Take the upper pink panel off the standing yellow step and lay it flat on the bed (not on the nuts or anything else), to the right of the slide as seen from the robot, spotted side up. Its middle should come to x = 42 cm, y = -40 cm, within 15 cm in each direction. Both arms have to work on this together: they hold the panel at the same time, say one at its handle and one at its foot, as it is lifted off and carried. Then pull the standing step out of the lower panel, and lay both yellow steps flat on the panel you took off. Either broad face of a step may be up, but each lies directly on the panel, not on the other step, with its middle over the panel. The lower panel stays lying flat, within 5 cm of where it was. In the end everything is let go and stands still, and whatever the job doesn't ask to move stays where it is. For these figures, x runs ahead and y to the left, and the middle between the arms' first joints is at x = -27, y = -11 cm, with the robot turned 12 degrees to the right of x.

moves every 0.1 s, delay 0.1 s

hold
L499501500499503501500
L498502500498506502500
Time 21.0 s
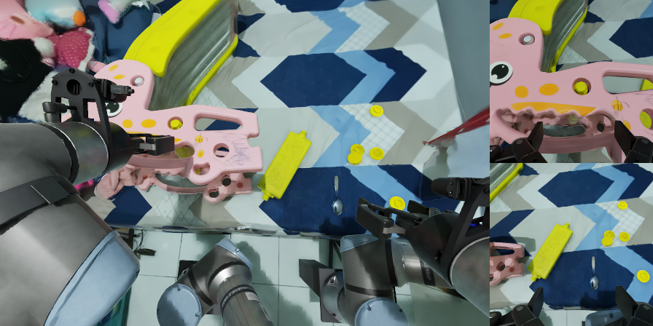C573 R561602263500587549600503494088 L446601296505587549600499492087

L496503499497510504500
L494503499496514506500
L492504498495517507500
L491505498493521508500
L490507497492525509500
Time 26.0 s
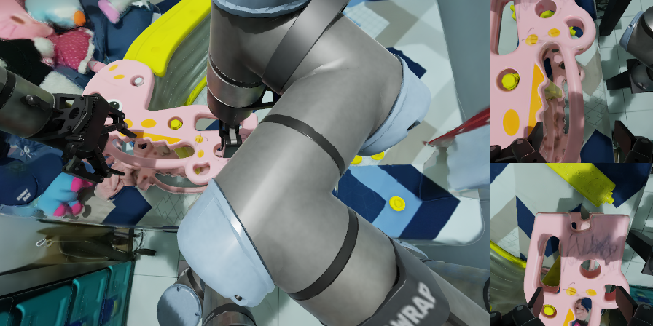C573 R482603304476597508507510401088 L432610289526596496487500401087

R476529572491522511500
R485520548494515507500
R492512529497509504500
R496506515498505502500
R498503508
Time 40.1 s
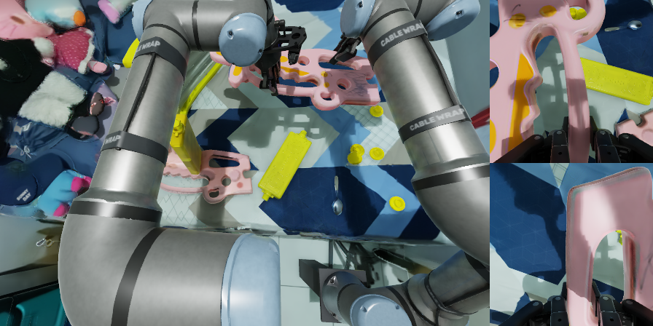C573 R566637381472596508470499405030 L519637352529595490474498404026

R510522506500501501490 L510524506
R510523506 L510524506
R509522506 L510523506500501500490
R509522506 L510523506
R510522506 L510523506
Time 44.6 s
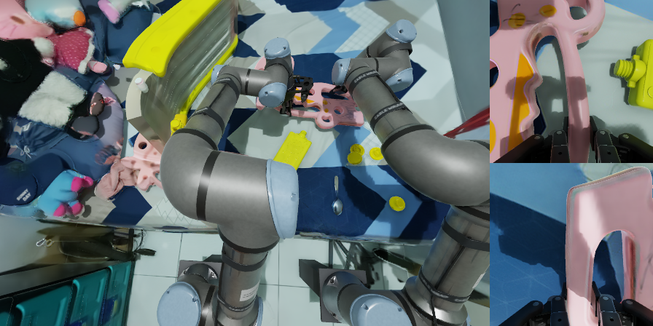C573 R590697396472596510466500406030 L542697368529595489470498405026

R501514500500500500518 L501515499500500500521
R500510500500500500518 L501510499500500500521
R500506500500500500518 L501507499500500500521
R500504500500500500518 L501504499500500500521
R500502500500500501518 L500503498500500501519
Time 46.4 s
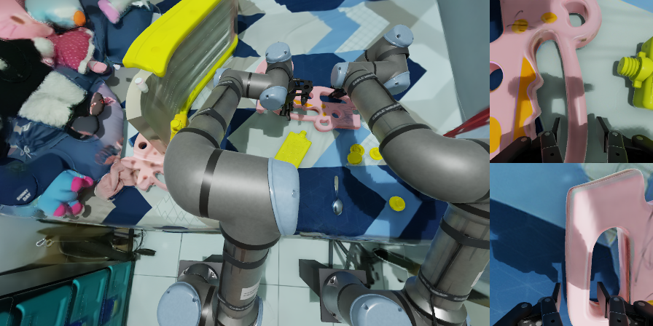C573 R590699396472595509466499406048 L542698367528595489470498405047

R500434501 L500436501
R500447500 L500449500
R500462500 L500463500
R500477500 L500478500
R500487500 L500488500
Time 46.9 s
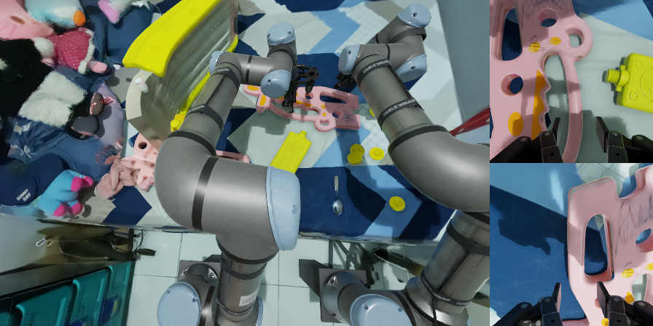C573 R590684396472595509466499406048 L542684367528595489470498405047

R500492500 L500493500
R500495500 L500495501
R500497500 L500497501
L500498501
hold
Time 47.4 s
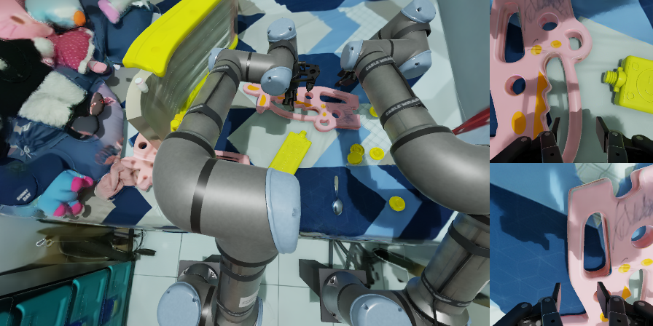C573 R590681396472595509466499406048 L542681367528595490470498405047

hold
R500502500
R500502501
R500502501
R500502500
R500502500
R500502500
R500502500
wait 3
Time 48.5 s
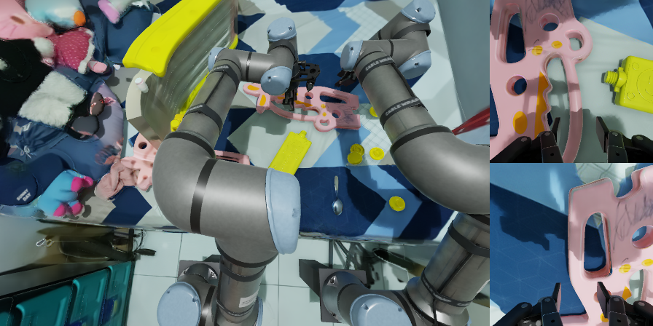C573 R590681396472595510466499406048 L542681368528595490470499405047

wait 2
L493494502
L472476508499496500500
L440448515499491500500
L402413520500486500500
L413422516501487499500
L384398511501483499500
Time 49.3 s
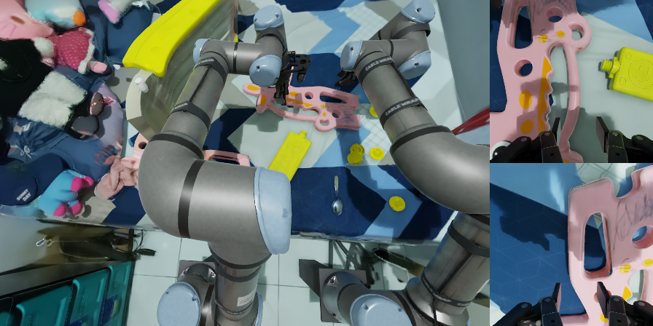C573 R590681396472595510466499406048 L530671371529595490476497403047

L411421505501487500500
L382396495501482500500
L408418492500486500500
L378391476500480500500
L406415477500485500500
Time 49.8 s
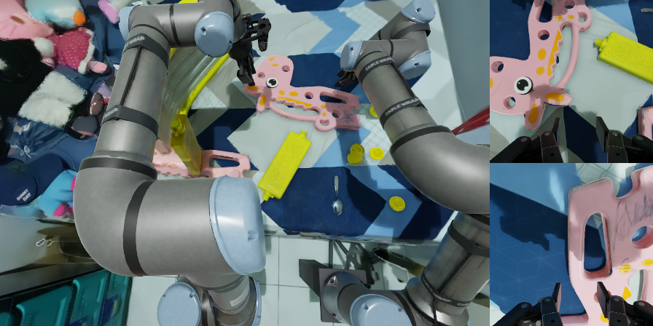C573 R590681396472595509466499406048 L499645371530595496492498400047

L380390456500479500500
L409414462501484500500
L390392437501479500500
L418417448501484500500
L406399422501479500500
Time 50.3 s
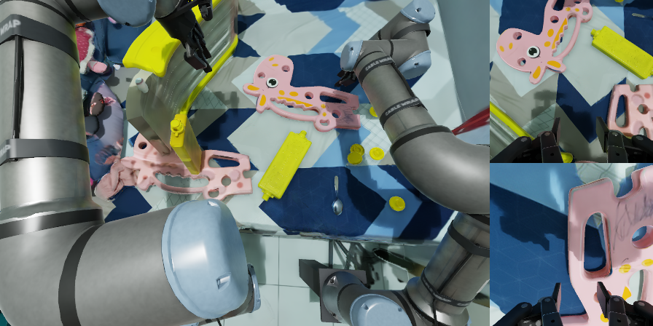C573 R590681396472595509466499406048 L467616360530595501511498401047

L431423437500484500500
L426410413500480500500
L447432431500485500500
L447422412500481500500
L454420400501480500500
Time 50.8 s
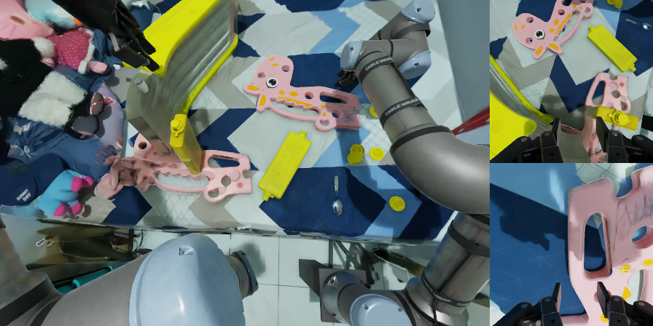C573 R590681396472595509466499406048 L444591338530595507530498405047

L466436418501483500500
L474439415501483501500
L484449424500485501500
L491459437500488500500
L495471455500492500500
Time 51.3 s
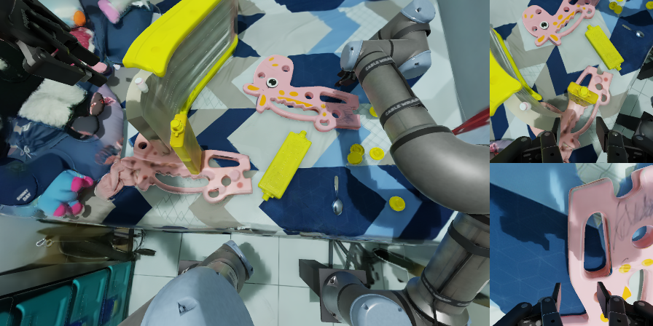C573 R590681396472595509466499406048 L434572313528595512546498411047

L498482472500495500500
L500490485
L501494492
L501497496
L501498498
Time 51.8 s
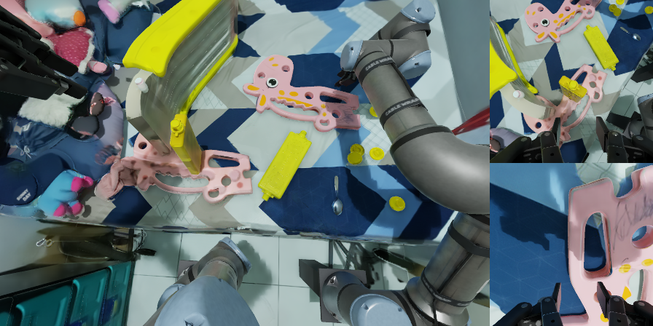C573 R590681396472595510466499406048 L433566304527595514551498414047

L501498499
hold
hold
hold
hold
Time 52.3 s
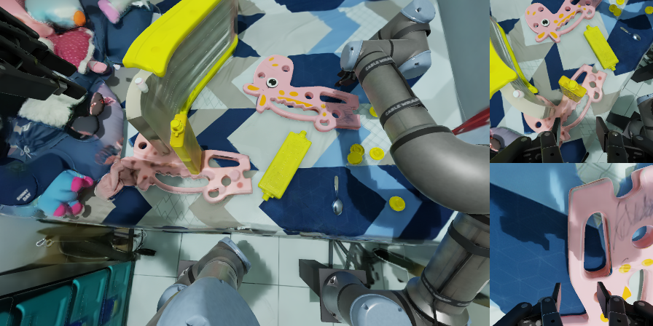C573 R590681396472595510466499406048 L433566304527595514552498414047

hold
R492498501
R471490502503500502500
R437478503506500505500
R397462500510499510500
R358447492513498515500
R379454491510498513500
R355443477511497517500
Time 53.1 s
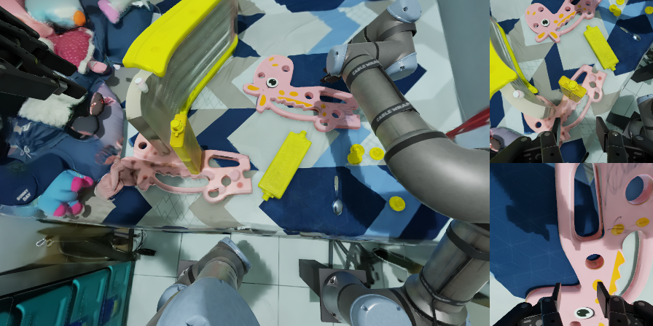C573 R568673396465592516467504406048 L433566304527595514552498414047

R392457479508497513500
R364444462509495518500
R396457468506496514500
R367442446507494520500
R398455455505495516500
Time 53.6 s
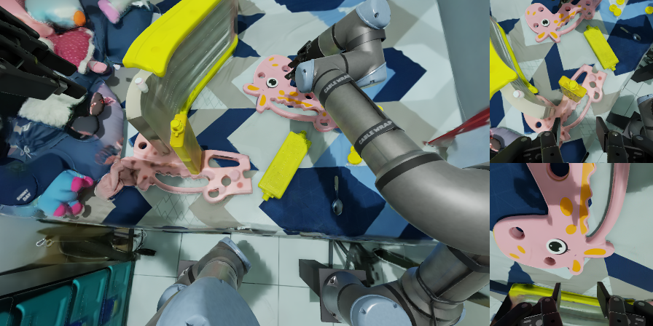C573 R531658388450584523469508405048 L433566304527595514552498414047

R373441429505492521500
R404454442503493516500
R385442415503490521500
R414455432502492516500
R400445406501489520500
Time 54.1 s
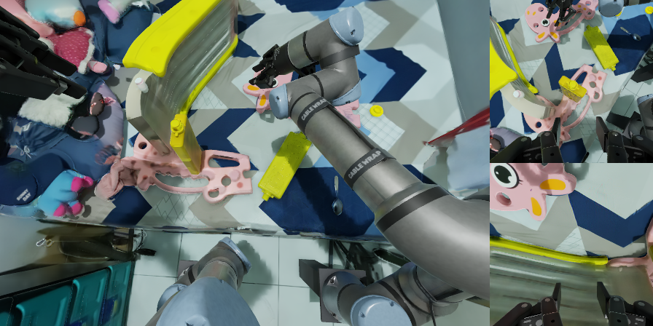C573 R497642369433571522475506404048 L433566304527595514552498414047

R426458426500491515500
R418450403499488518500
R440462425499491514500
R436457407498488516500
R440456400497487517500
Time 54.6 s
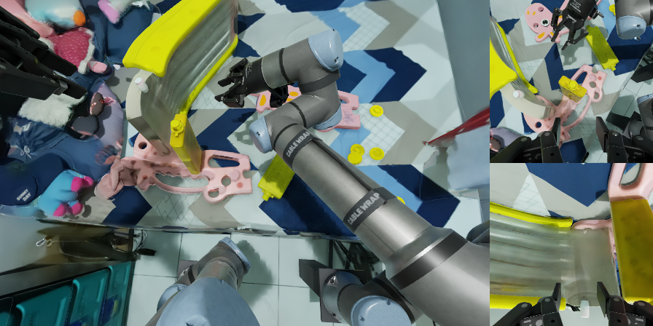C573 R473628344420558515484503401048 L433566304527595514552498414047

R446458400497487516500
R458466415497489513500
R473477441498492509500
R485487464499495505500
R493493481499498503500
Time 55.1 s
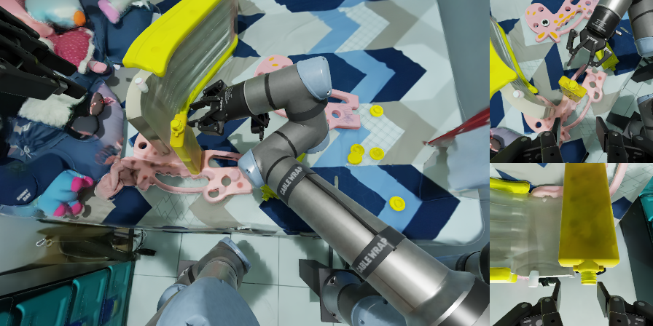C573 R459617318411546504495499400048 L433566304527595514552498414047

R497497490
R498499495
R499500497
hold
hold
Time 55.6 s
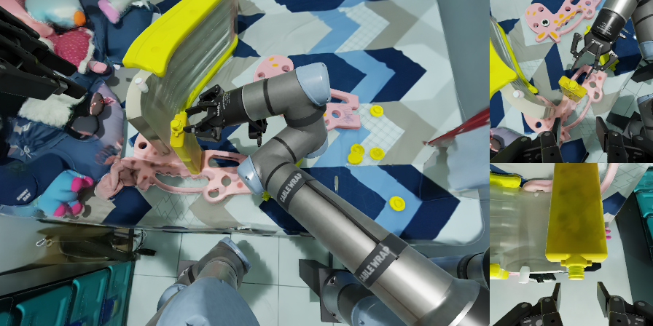C573 R458615315410544502496498400048 L433566304527595514552498414047

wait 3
R497502501
R493504502
R490506502
R487507502
R487507502
R487507502
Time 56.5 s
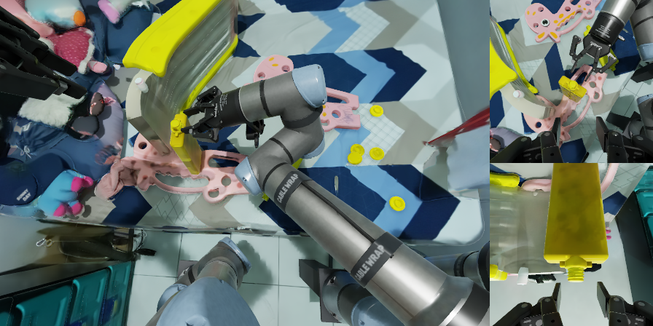C573 R456616314410544502496498400048 L433566304527595514552498414047

R488506501
R489506501
R490506501
R491505501
R491505501
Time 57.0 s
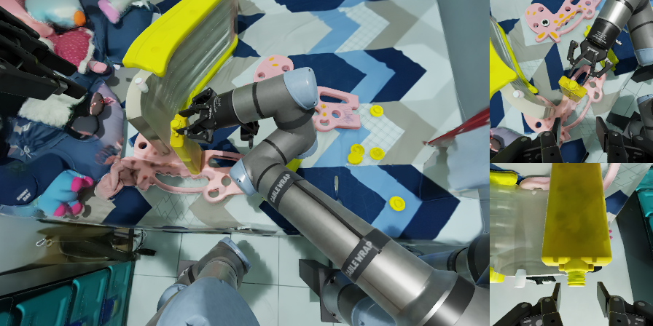C573 R453618315410544502496498400048 L433566304527595514552498414047

R492504501
R493504501
R494504501
R494503501
R495503501
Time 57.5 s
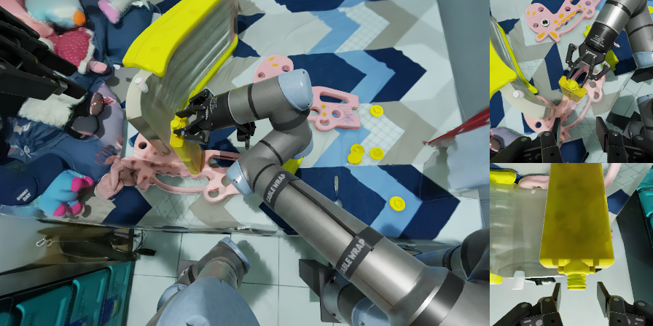C573 R451619315410544502496498400048 L433566304527595514552498414047

R495503501
R495503501
R495503501
R495503501
R496503501
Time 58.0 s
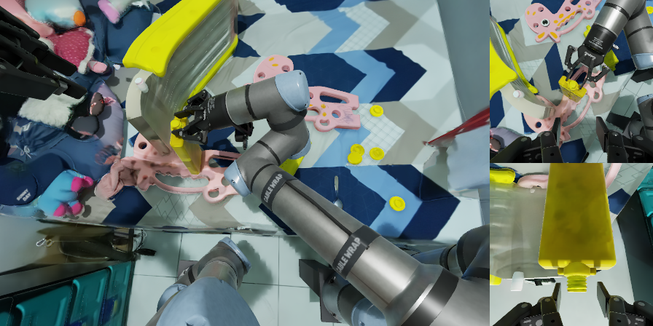C573 R449619315410544502496498400048 L433566304527595514552498414047

R496503501
R496503501
R496503501
R495503501
R495503501
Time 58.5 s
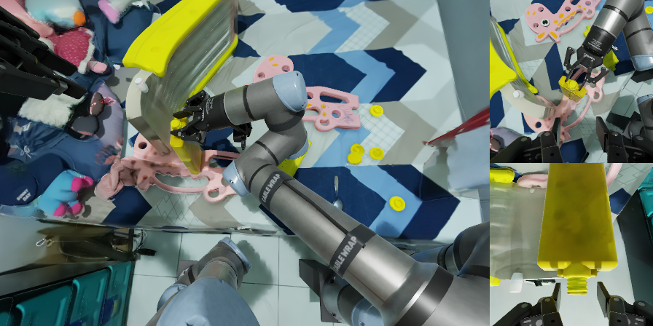C573 R448620315410544502496498400048 L433566304527595514552498414047

R496502501
R497502500
R498501500
hold
hold
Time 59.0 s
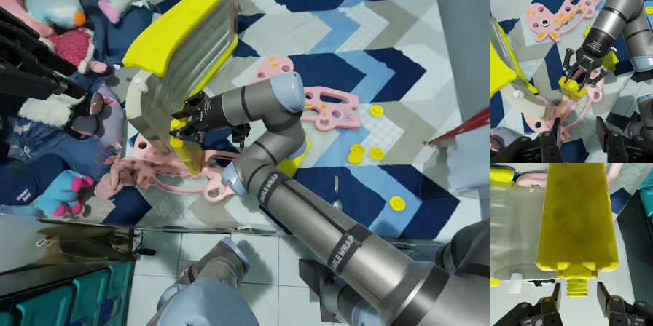C573 R447620315410544502496498400048 L433566304527595514552498414047

hold
R500501501500500500460
R500500501500500500460
R500500501500500500460
hold
R501500500500500500461
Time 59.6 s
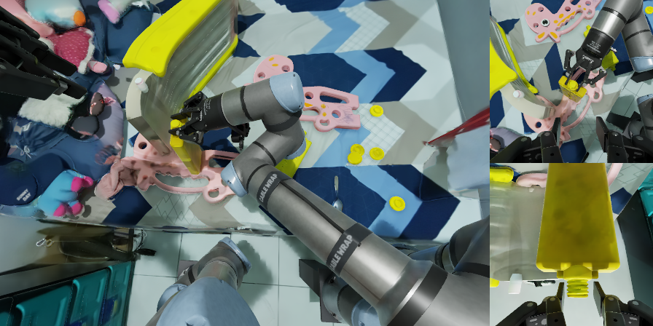C573 R447621315410544502496498400033 L433566304527595514552498414047

R501500500500500500475
R501500500500499500476
R501500500500499500476
hold
hold
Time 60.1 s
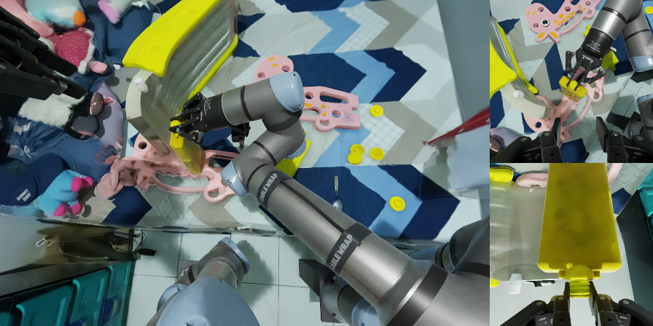C573 R447621315410544502497498400025 L433566304527595514552498414047

hold
hold
R500494500
R500488500
R501481500
R502474500
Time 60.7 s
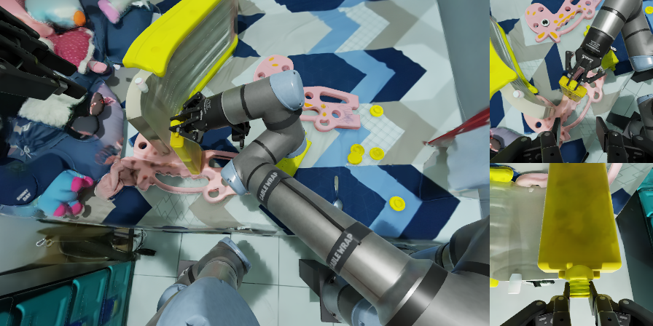C573 R447620315410545501497498400025 L433566304527595514552498414047

R502467500
R503463500
R503459500
R503456500
R503454500
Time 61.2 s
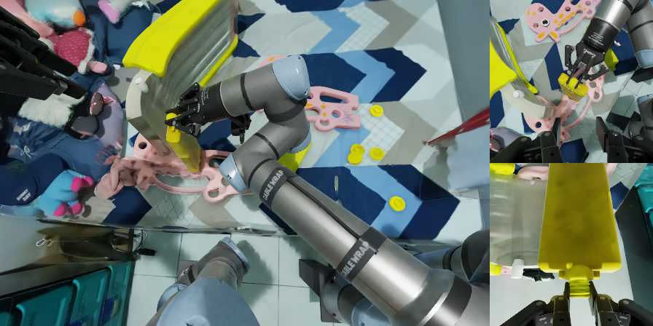C573 R448611315410545501497497400025 L433566304527595514552498414047

R503453500
R504454500
R504454500
R503465500
R502475499
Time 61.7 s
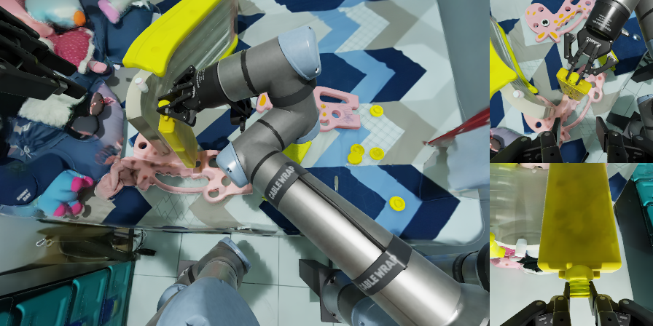C573 R449598316410545501497497400025 L433566304527595514552498414047

R501485499
R501492499
R501495499
R501496499
R500497499
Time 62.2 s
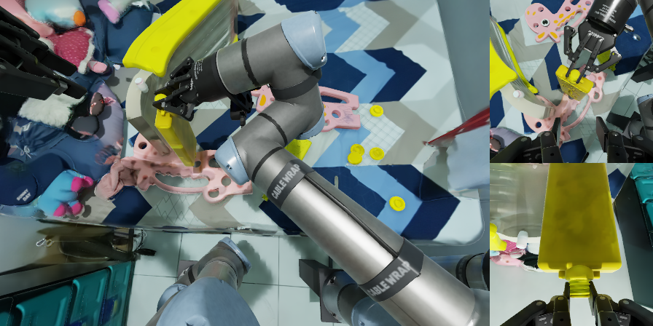C573 R449594316410544501497498400025 L433566304527595514552498414047

R500498499
hold
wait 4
R500502502501500499490
R503506506503500499490
R507512512506500499490
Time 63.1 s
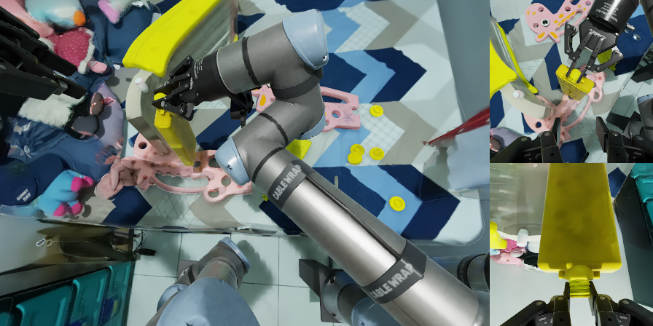C573 R449593315410544502497498400025 L433566304527595514552498414047

R512519520510499499490
R519527529514498499490
R525535536519497499490
R531541543523497498490
R537548548527496497490
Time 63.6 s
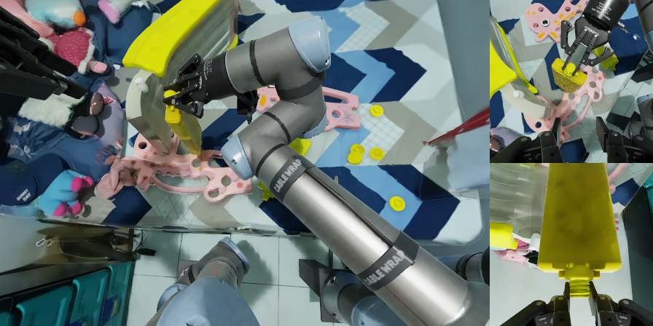C573 R454600323411544506499512401025 L433566304527595514552498414047

R544553552530496496490
R551558555533495495490
R558562556535495493490
R564566556537494492490
R569568555539494491490
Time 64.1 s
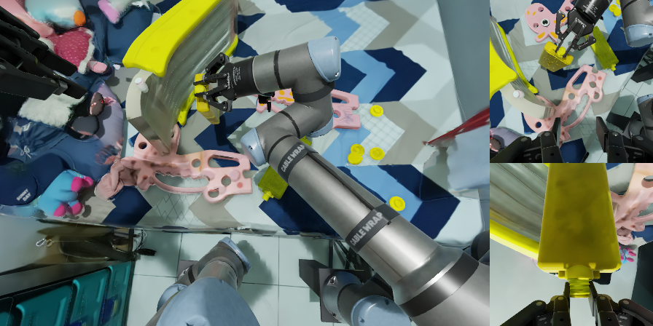C573 R466614337412544516504541409025 L433566304527595514552498414047

R574570552540494489490
R578571549540494488490
R582571544540494487490
R584570540539494485490
R585568535539494484490
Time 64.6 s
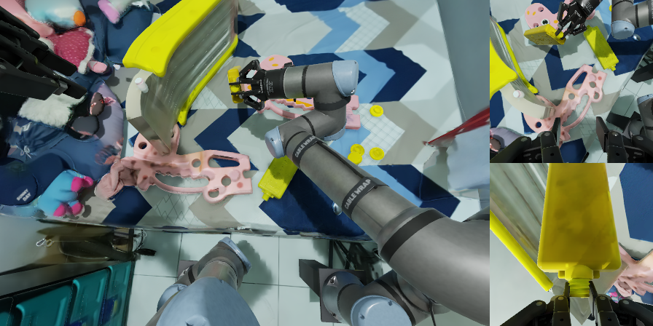C573 R487634353415543529515573434025 L433566304527595514552498414047

R584565529537494484490
R583562524536494483490
R580559519533495483490
R575555514531495483490
R570550510528495484490
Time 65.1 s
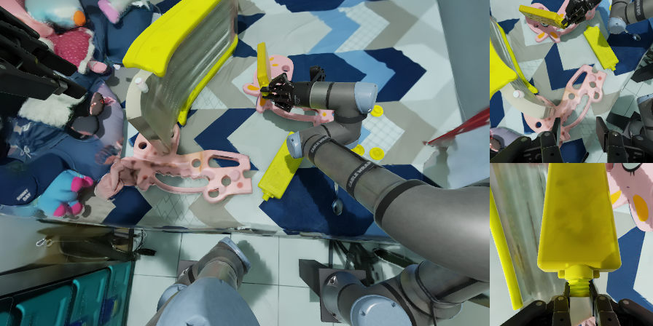C573 R512653362419543541531589467025 L433566304527595514552498414047

R564545507525496485490
R556539504522496486490
R548533502518497488490
R538527501515498490490
R528520500510498493490
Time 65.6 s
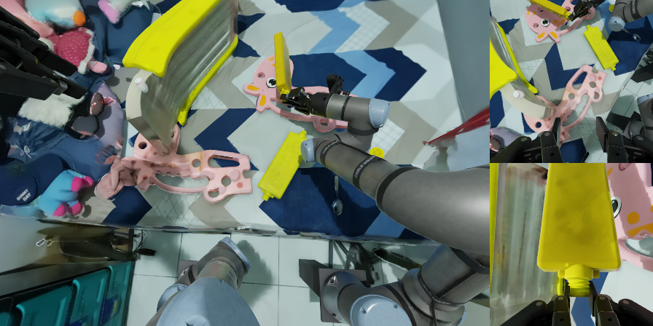C573 R530666365424543548545589493025 L433566304527595514552498414047

R518513500507499496490
R511508500504499498490
R506505500
R503504500
R502503500
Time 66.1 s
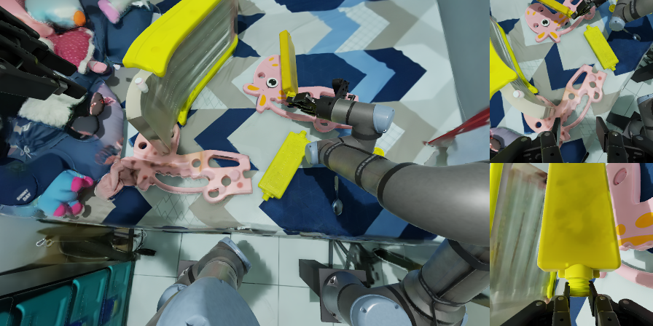C573 R535669365425542551549587500025 L433566304527595514552498414047

R502503500
R502502500
hold
hold
hold
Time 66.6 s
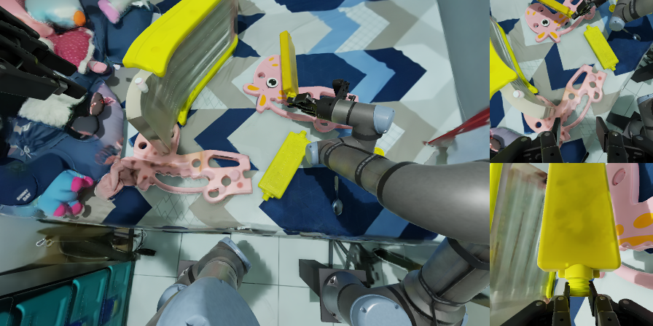C573 R536670365425542551549587500025 L433566304527595514552498414047

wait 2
R498506500499500498490
R498512500499500496490
R497517500499500495490
R496521500500500494490
R497520500500500495490
R496521500500500492490
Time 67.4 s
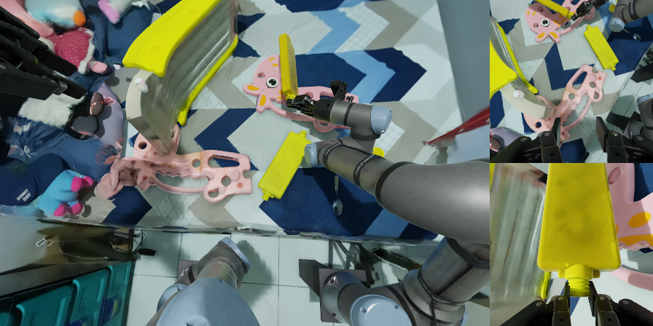C573 R536673365427545551552585500025 L433566304527595514552498414047

R495522500500500490490
R495523499500500487490
R494523499499500486490
R493520499500500482490
R491517499500500478490
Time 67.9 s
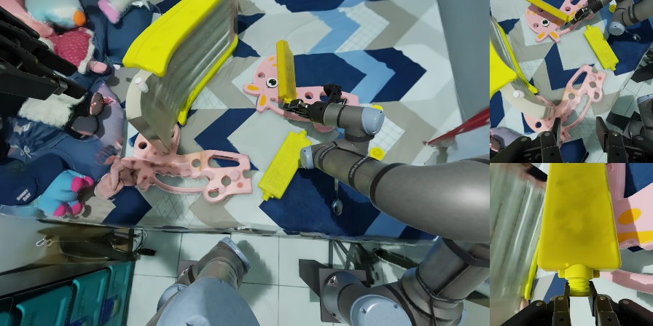C573 R534680365432553551561579500025 L433566304527595514552498414047

R491514500500500474490
R490512500499500471490
R491511499499500470490
R491510499499500469490
R492510499499500469490
